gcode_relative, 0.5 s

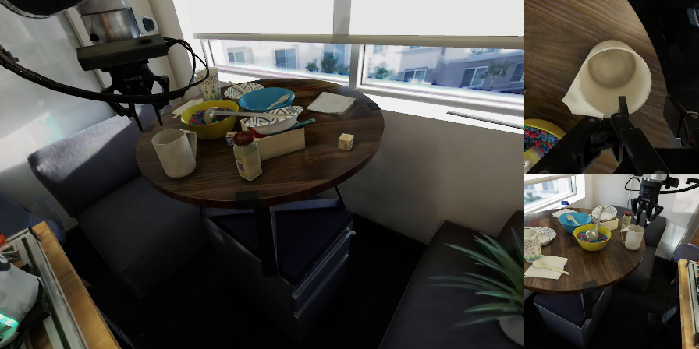R 411 -21 140, -2 1 -100, -92 39 2, 40. Camera 209 -600 378, 53 60 -61, 68 -73 -13

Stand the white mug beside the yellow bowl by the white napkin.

G91 G1 X-5.1 Y-3.5 Z-0.4 A0.0 B-0.3 C0.0 S39.7
